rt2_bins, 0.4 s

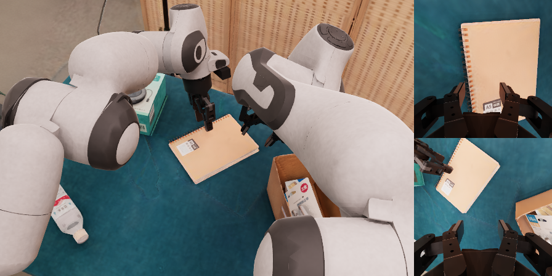R 594 28 214, -3 31 -95, 7 -95 -31, 50. L 701 213 50, -20 -24 -95, -59 -74 31, 50. Camera -1 -119 1001, 55 25 -80, 42 -91 0

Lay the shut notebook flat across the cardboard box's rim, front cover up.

0 133 151 108 128 129 95 104 128 128 128 128 128 128 105
